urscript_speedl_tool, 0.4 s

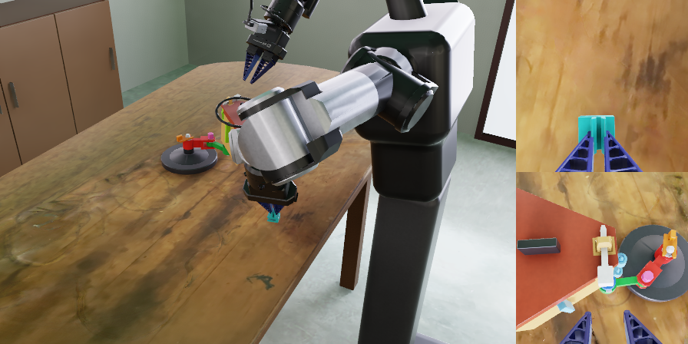R -24 530 1372, -50 74 -44, -74 -10 67, 25. L 40 742 1058, 13 87 48, 97 -1 -25, 9. Camera 788, 0 51 86, 100 0 0

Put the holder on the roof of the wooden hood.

speedl(in_tool([0.009, 0.003, 0.034, 0.03, 0.39, -0.01]), a=5) # right
rq_move(193) # right
speedl(in_tool([0.118, -0.022, -0.047, -0.08, -0.02, 0.20]), a=5) # left
rq_move(255) # left
